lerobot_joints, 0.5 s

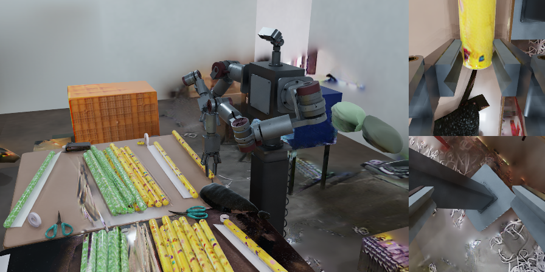R joints 94 -52 -53 -124 99 123 2, 159 -312 127, -6 61 -79, 70 -54 -46, 69. L joints 15 101 -13 -67 -69 94 -1, 317 68 28, 0 1 -100, -100 0 0, 26. Camera 936 1678 855, -32 -88 -34, -94 34 0
{"right_j1.pos": 93.6, "right_j2.pos": -52.5, "right_j3.pos": -53.3, "right_j4.pos": -124.3, "right_j5.pos": 98.6, "right_j6.pos": 122.6, "right_j7.pos": 2.5, "right_grip.pos": 84, "left_j1.pos": 15.3, "left_j2.pos": 100.8, "left_j3.pos": -13.2, "left_j4.pos": -67.2, "left_j5.pos": -69.4, "left_j6.pos": 94.4, "left_j7.pos": -0.7, "left_grip.pos": 32}

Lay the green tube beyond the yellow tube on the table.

{"right_j1.pos": 93.6, "right_j2.pos": -52.5, "right_j3.pos": -53.3, "right_j4.pos": -124.3, "right_j5.pos": 98.6, "right_j6.pos": 122.6, "right_j7.pos": 2.5, "right_grip.pos": 85, "left_j1.pos": 14.5, "left_j2.pos": 100.1, "left_j3.pos": -11.3, "left_j4.pos": -67.5, "left_j5.pos": -71.1, "left_j6.pos": 92.9, "left_j7.pos": -1.0, "left_grip.pos": 51}
